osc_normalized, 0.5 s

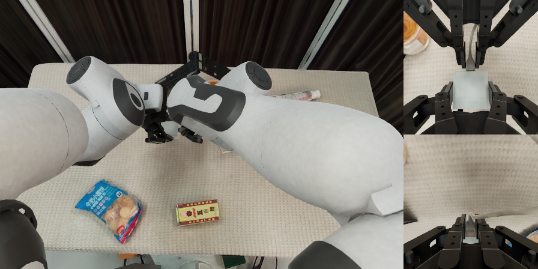R 488 53 99, -2 47 -88, -100 -6 -1, 14. L 485 107 99, 1 -45 -89, -100 -5 1, 47. Camera 177 -4 869, 36 2 -93, 6 -100 1

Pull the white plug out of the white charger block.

[0.004, -0.092, -0.001, 0.000, 0.000, 0.000, 1.00, -0.005, 0.078, 0.005, 0.000, 0.000, 0.000, 0.85]
